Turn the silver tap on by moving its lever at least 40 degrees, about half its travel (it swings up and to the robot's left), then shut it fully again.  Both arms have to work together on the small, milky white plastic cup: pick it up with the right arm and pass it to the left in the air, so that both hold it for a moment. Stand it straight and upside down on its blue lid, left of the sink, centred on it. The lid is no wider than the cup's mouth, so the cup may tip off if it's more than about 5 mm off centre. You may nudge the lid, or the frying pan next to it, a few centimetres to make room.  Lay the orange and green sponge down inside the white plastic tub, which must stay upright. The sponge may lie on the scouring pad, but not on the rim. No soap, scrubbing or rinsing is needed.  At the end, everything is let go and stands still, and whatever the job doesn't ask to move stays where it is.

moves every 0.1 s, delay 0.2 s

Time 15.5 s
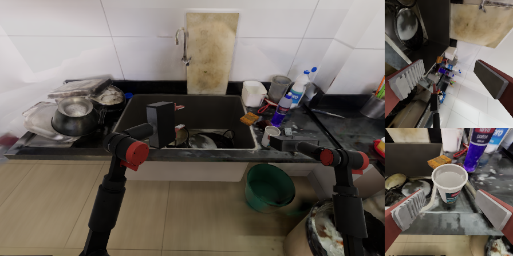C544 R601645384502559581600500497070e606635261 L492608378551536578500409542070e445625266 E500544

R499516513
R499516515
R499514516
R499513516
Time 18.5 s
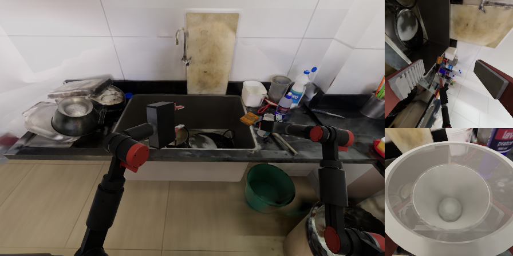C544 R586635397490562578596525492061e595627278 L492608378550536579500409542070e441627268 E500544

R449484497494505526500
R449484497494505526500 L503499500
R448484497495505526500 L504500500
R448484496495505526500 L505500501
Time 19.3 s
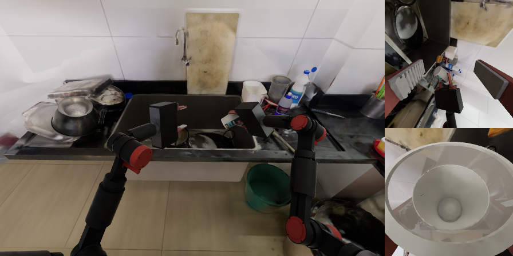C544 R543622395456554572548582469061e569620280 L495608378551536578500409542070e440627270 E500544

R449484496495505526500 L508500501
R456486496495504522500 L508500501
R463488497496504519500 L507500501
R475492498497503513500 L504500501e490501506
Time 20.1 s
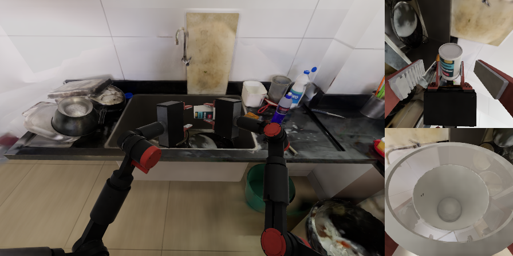C544 R515613393441535573500590456061e552616273 L500608379551537578500410543070e440626272 E500544

hold
hold
hold
hold
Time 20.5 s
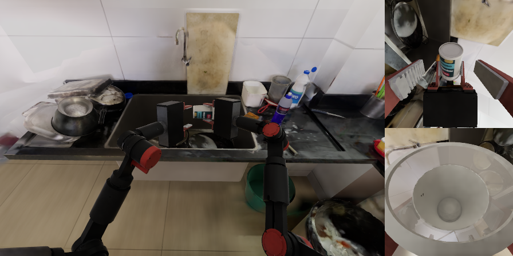C544 R515613393441535573500590457061e553616273 L500608379550537578500410543070e439626272 E500544

hold
hold
L503501503
L504503506
L507505512
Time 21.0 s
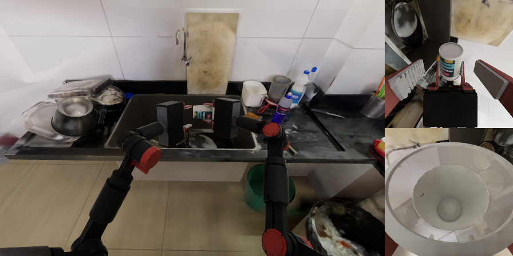C544 R515613393441535573500590456061e553616273 L500608379550537578500410543070e439625273 E500544

L510506517
L511506519501500499500
L511506520
L510506517e497493513
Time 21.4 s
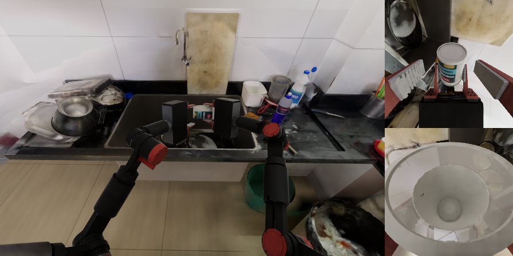C544 R515613393441535573500590456061e553616273 L504611386551536578500409542070e439623276 E500544

L509505515e496493512
L505504511
L503501506
L501500503500500500495
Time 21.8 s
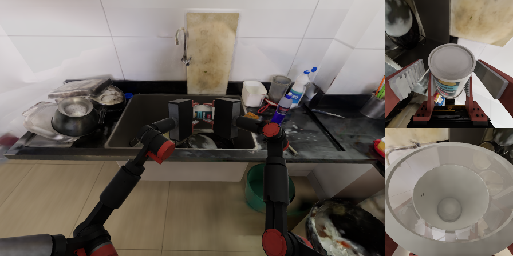C544 R515613393441535573500590456061e553616273 L508614392551536578500409542070e439621279 E500544

L500499501500500500495
L500499500500500500490
L500500500500500500490
L500500500500500500490
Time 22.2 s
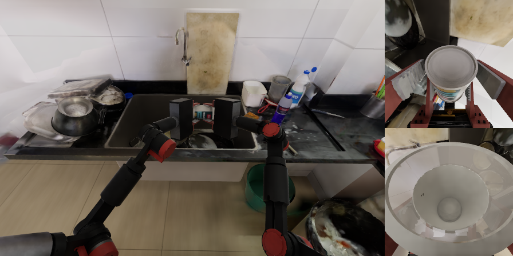C544 R515613393441535573500590456061e553616273 L508614393551536578500409542062e439621280 E500544

L500500500500500500490
L500500500500500500490
L500499500500500500490
L500500500500500500495
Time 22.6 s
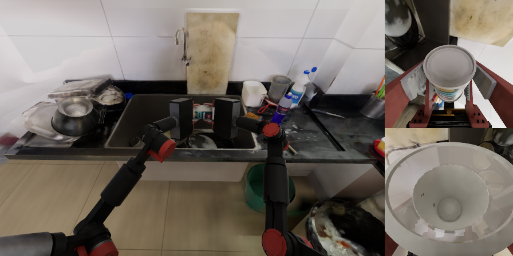C544 R515613393441535573500590456061e553616273 L508614393551536578499409542055e439620280 E500544

L500500500500500500495
L500500500500500500495
L500499500500500500505
hold
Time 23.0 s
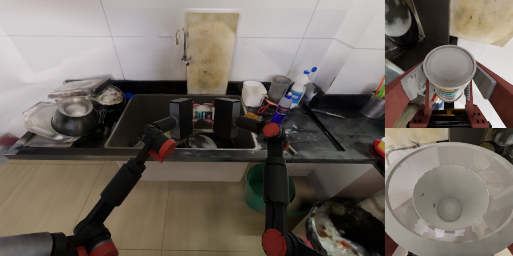C544 R515613393441535573500590456061e553616273 L508614393551536578499409542055e439620280 E500544

hold
R500499500500500500514
R500499500500500500509
R500500500500499500505
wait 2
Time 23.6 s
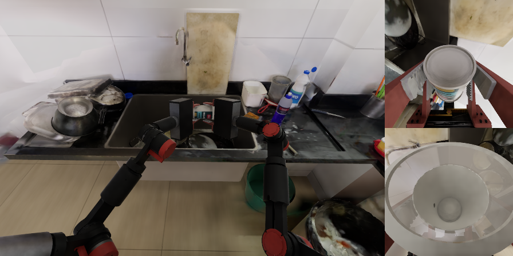C544 R515613393441535573500590456069e553616273 L508614393551536578499409542055e439620280 E500544

hold
R504497495
R508495489
R515491481
R521488474 L499500500
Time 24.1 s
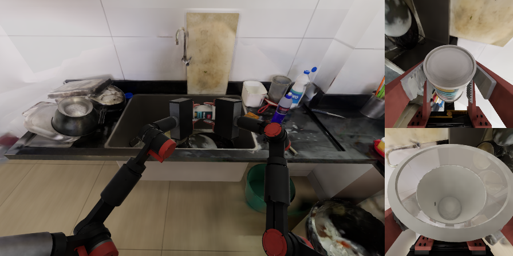C544 R517612391441535573500590456069e553617272 L508614393551536578499409542055e439621280 E500544

R519489477504500497500 L490501498502501506500
R515491482506500495500e509513487 L482502497503503511500e480503509
R509495490509501492500e511514486 L470504496504505517500e469503513
R506497496513501488500 L460504495506506523500
